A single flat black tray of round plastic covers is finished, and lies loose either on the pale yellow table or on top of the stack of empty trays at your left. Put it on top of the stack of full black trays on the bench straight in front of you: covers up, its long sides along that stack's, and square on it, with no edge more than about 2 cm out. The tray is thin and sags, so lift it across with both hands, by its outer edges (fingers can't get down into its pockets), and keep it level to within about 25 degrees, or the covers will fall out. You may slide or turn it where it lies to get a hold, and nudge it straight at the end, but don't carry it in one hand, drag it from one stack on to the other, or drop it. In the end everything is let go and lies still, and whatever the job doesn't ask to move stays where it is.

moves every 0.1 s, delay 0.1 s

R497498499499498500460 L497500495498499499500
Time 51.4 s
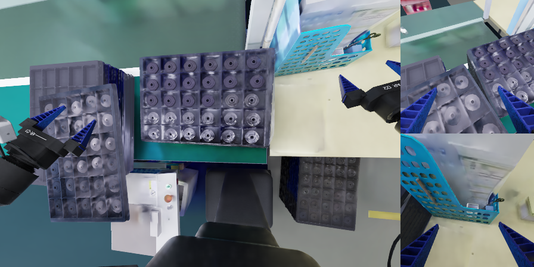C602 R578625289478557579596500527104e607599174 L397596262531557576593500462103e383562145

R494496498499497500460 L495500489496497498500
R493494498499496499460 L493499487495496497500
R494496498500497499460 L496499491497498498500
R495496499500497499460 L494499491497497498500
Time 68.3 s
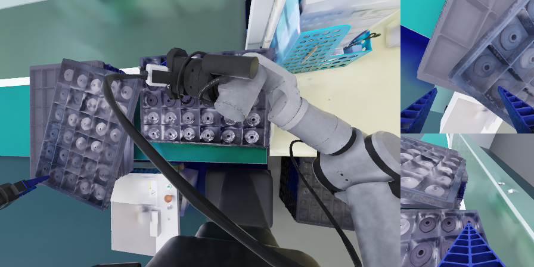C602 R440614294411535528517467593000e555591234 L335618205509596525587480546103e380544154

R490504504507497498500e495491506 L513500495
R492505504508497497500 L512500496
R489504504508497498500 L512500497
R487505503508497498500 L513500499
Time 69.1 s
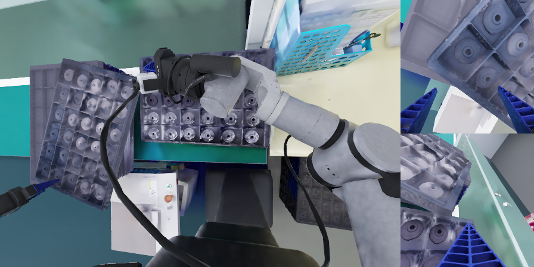C602 R431617297410532528507447584000e549585237 L344618203509596525587480546103e383544145

R486505499506498498500 L508500502
R491503501504499498500e491490504 L506500501
R491503499503499499500e492488505 L505499503
R491504500504499498500 L505500505
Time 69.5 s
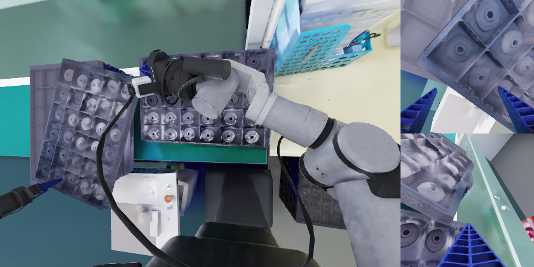C602 R426619297410532529505441580000e544583237 L347618204509596525587480546103e384544144

R493504492501499499500 L504500510
R496500486498500500500 L502500512
R498500490e505489506 L501500509
R502499490497499501500e508490505 L497500508500504501500
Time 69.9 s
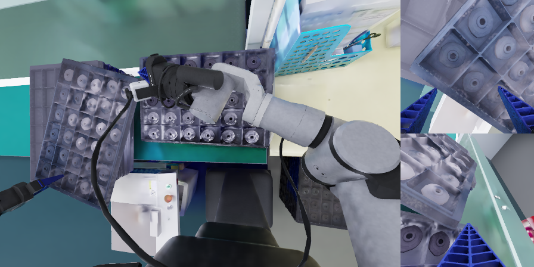C602 R424620294410533528504442581000e545581238 L348618208509596525587480546103e383543146

R509500491493501502500 L493500511500507501500
R510500489491501503500 L492500513501507500500
R505501491494500502500 L495500508501504499500
R504501490494501502500 L495500507500503500500
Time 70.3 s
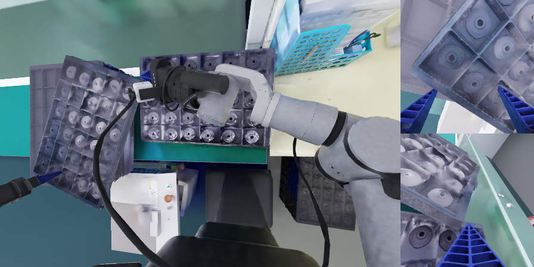C602 R428619291409533527507449586000e549580240 L346618211510596524590481538103e381543150

R505501487491501502500 L494500508500505500500
R506502485491501502500 L493500510501507500500
R504501487493501502500 L495500508501505500500
R504501486493501502500 L496500508501504500500
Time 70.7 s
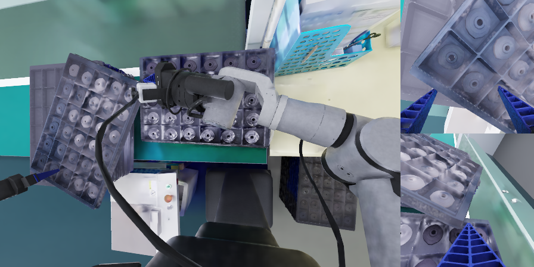C602 R430620288409533526511459591000e553581239 L343618214511596524593481532103e380543155

R504500486493501502500 L496500508501505500500
R504500486493500502500 L495500508501505500500
R503500488494500502500 L496500508500504499500
R503500489494501501500 L497500507500504499500
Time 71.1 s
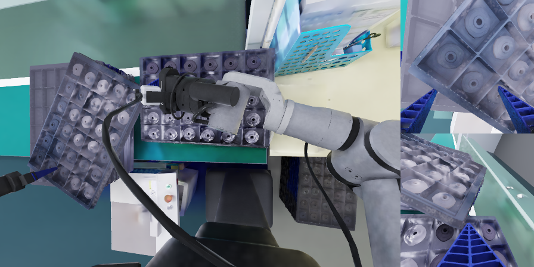C602 R433620283409533524513469594000e556584238 L341618216513596524595481525103e378543159

R501501492496500501500 L499500505
R500500492497500501500 L499499504501502500500
R501500492497500501500 L498499506
R502500491496500501500 L498500506500503500500
